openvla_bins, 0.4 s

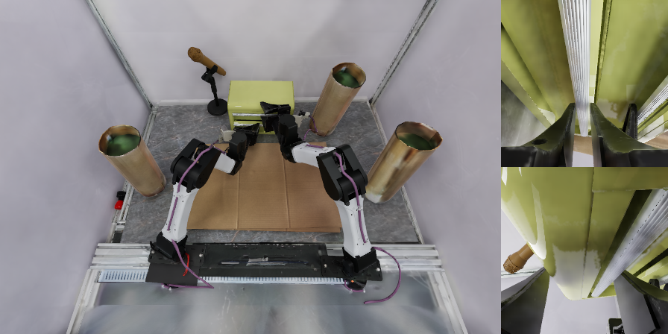R 58 -240 934, -23 -80 56, 4 56 82, 64. L 25 -182 1002, 22 -77 60, 0 -61 -79, 13. Camera 853, -3 -49 -87

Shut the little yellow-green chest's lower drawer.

121 143 120 127 123 119 71 121 128 129 132 127 119 0
